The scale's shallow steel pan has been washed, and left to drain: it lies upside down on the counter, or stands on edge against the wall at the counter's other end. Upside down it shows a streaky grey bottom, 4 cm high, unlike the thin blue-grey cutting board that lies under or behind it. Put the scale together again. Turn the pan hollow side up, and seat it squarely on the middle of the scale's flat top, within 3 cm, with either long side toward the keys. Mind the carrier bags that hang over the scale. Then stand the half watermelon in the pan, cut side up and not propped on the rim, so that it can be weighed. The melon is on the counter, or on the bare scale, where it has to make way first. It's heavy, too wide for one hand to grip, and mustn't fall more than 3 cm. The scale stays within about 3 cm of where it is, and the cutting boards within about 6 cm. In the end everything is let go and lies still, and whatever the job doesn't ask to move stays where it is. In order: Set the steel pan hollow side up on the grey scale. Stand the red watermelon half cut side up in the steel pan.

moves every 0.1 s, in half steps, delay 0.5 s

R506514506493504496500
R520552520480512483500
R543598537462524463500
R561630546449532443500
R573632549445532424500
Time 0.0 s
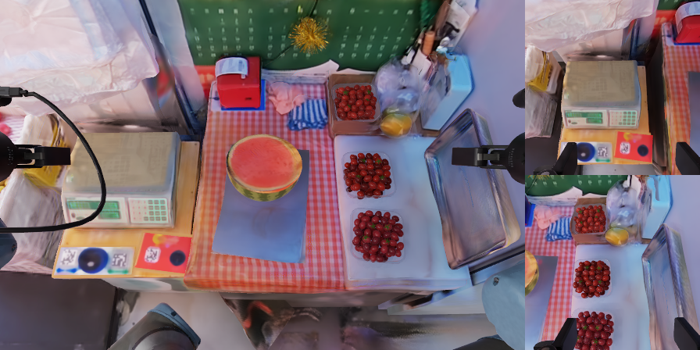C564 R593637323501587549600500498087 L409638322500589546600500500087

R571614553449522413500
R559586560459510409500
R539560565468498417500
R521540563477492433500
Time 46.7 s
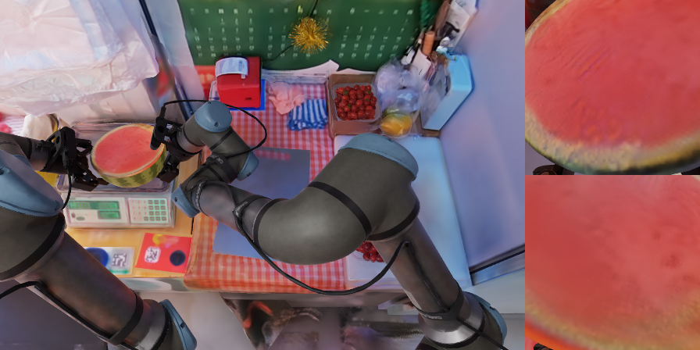C564 R427739371439579503506501600088 L392738367561577519529500404088

R464500515501494503500 L479510515500494500500
R465500513499494502500 L479510515
R465500513499494502500 L479510515500494500500
R464498515501494503500 L479510515
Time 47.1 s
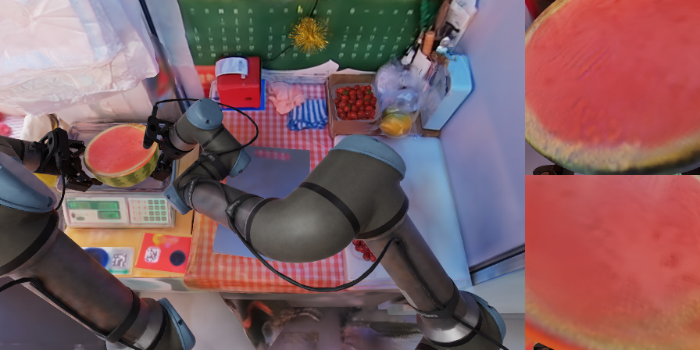C564 R422740373439579502504501600087 L387739367560577520531500405088

R464500515501494503500 L480510516499494497500
R471498512501494503500 L485508512
R475504510 L488514511
R477508509501496503500 L491518511501498498500
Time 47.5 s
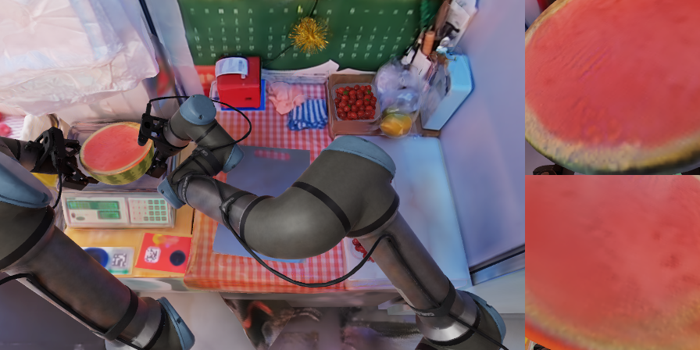C564 R417742376440580500501501600088 L383741369560577522534500406088

R475514510 L489524514
R476514511501494503500 L489524514500496500500
R476514511501494503500 L489526514
R475514510501494503500 L489526514500496500500
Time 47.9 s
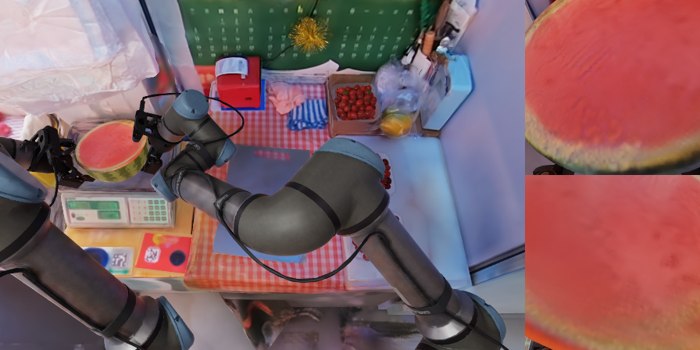C564 R413743379440580498498501600088 L379743371559577523537500407088

R477510506 L491520511
R483508501 L497518505
R488508497 L502518504
R491510496 L503522502
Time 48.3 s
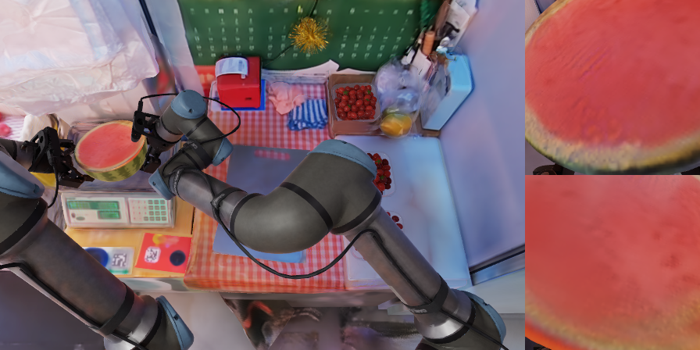C564 R410748382439580497496501600088 L377747374559577524538500408088

R492514495 L504524500
R503508495 L492516495
R517502496 L480508490
R525498497 L473502487
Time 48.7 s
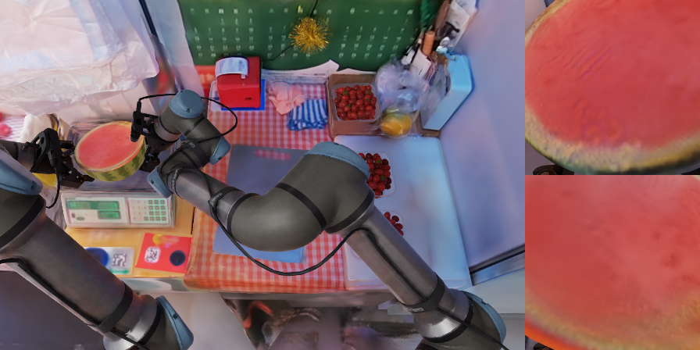C564 R408751383439579497495500600088 L375750375558577525539500408088

R528490504 L473500487
R528492504 L471502486
R527492503 L473502487
R517480499 L480490487
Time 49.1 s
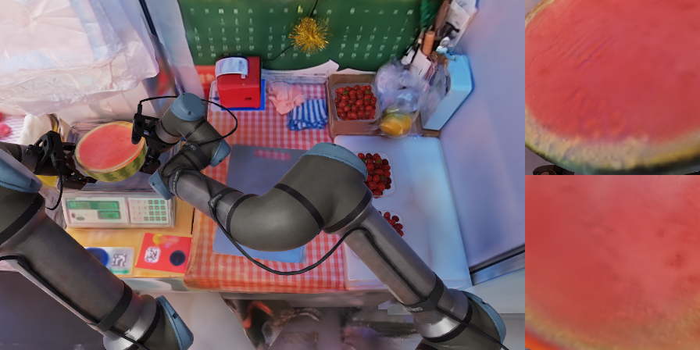C564 R409754383439579496494500600087 L374753375559577525539500408088

R508470495 L488480490
R503462495 L490470489
R504464493 L492468490
R503468495 L491472492
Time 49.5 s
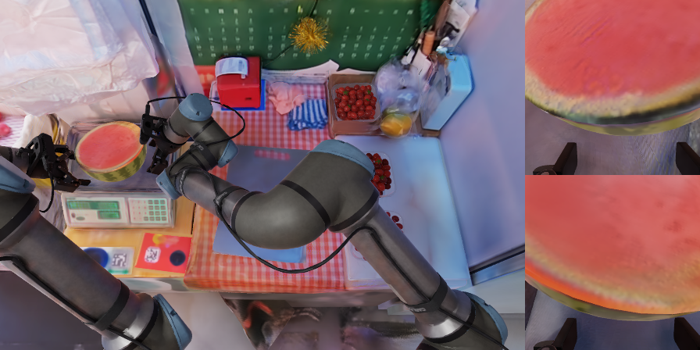C564 R414754383439579496494500600087 L370753373559577525539500408088

R504468493 L494474491
R504468493 L493472488
R505464492 L491468487
R504464491 L493470486
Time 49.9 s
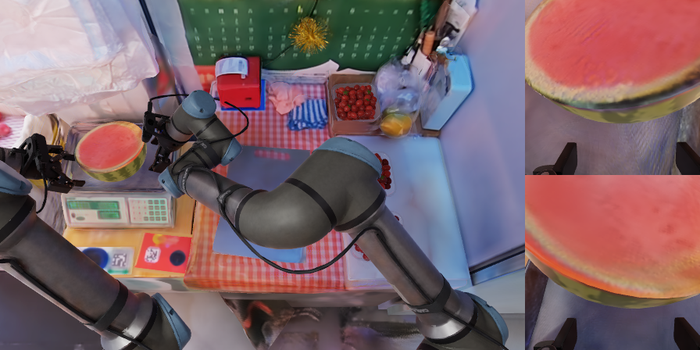C564 R416749382439579496494500600087 L368749371559577525539500408088

R503468492 L493476488
R501470487 L495476485
R499472483 L496476481
R500470478 L496474476
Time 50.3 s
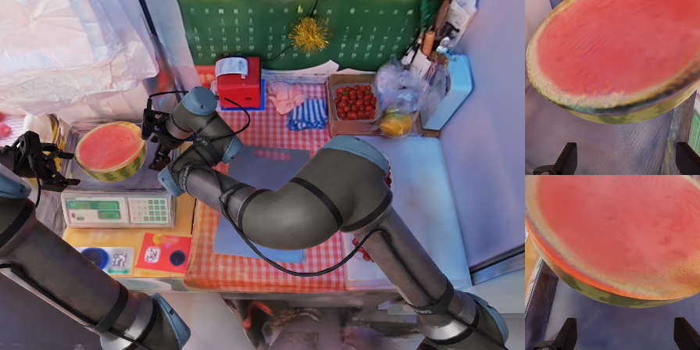C564 R417744381439579496494500600087 L367744370559577525539500408088

R500470478 L496476476
R501470479 L498476477
R498476484 L498482482
R498478482 L499484480
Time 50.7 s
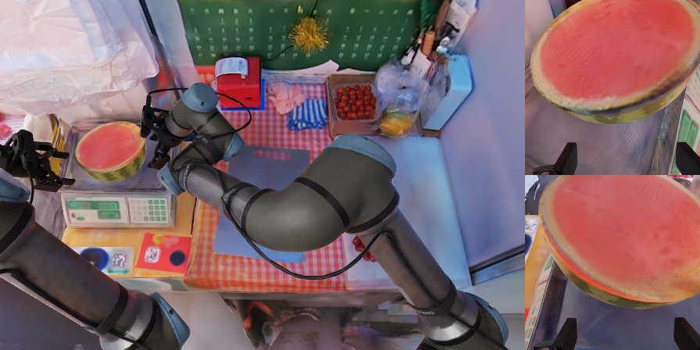C564 R418740380439579496494500600087 L366740367559577525539500408088

R498480477 L499484476
R498476473 L500482471
R496476473 L500482471
R496476473 L500482471
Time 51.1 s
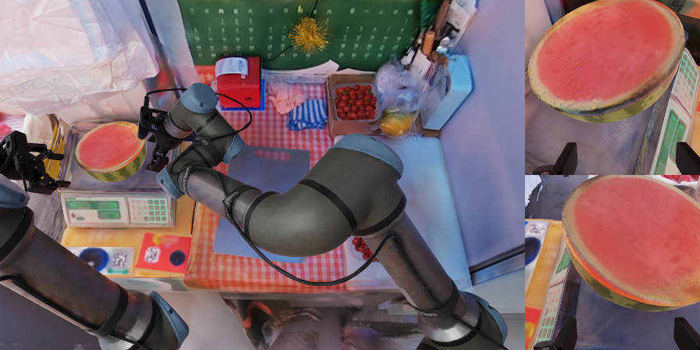C564 R418735376439579496494500600087 L365735364559577525539500408088

R497478475 L500482474
R497478475 L500484474
R497476475 L501484472
R497476472 L501482469
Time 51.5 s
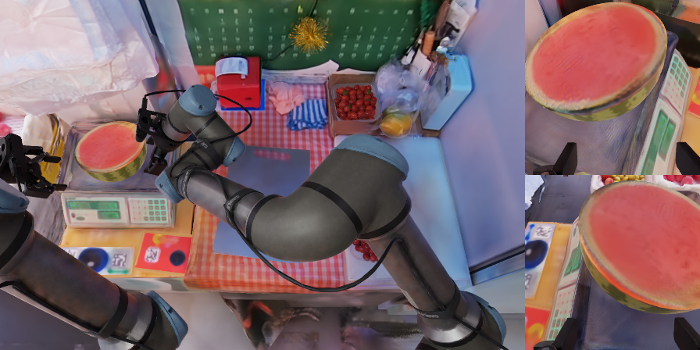C564 R418732372439579496494500600087 L365732360559577525539500408088

R497476472 L500482471
R497478472 L500482471
R497478475 L500484474
R498484484 L499490483
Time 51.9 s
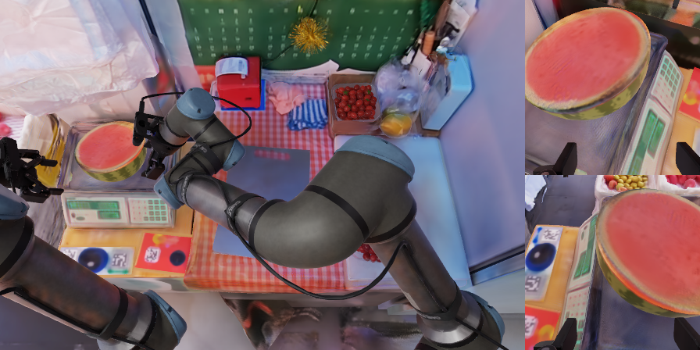C564 R418729367439579496494500600087 L366729355559577525539500408088

R497490493 L500498493
R498496499
R498496499
R498496499
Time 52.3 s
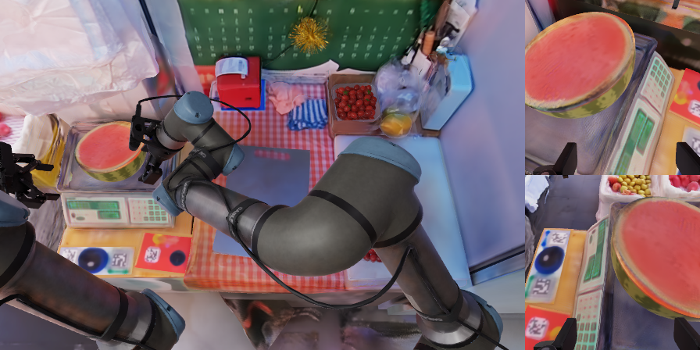C564 R418726362439579496494500600087 L366726350559577525539500408088

hold
hold
hold
hold
hold
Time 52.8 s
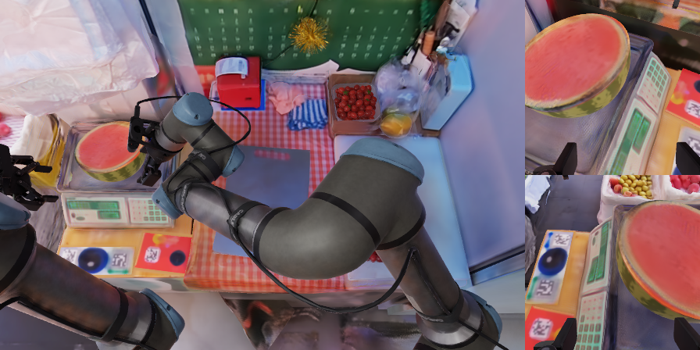C564 R418725361439579496494500600087 L366725349559577525539500408088

hold
hold
hold
hold
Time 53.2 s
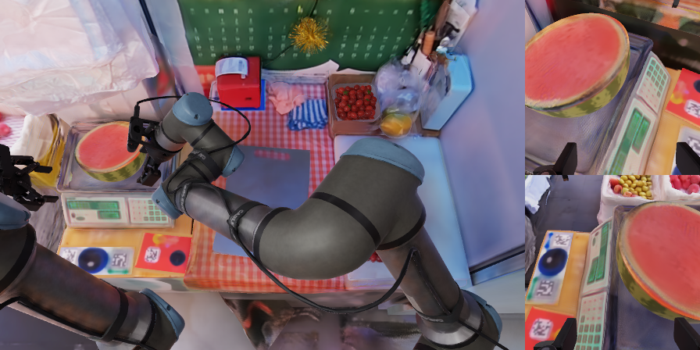C564 R418724361439579496494500600087 L366725349559577525539500408088

hold
hold
hold
hold
